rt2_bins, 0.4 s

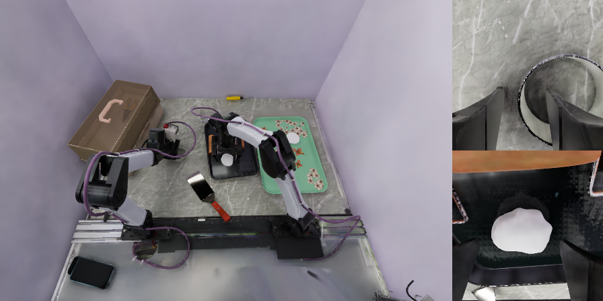R 324 -23 27, 5 -1 -100, -1 -100 1, 91. L 367 252 20, 66 -16 -74, -24 -97 0, 44. Camera -119 8 862, 50 -3 -86, -2 -100 2

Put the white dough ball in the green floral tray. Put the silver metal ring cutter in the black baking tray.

0 128 127 118 127 128 127 10 129 128 128 127 127 127 146
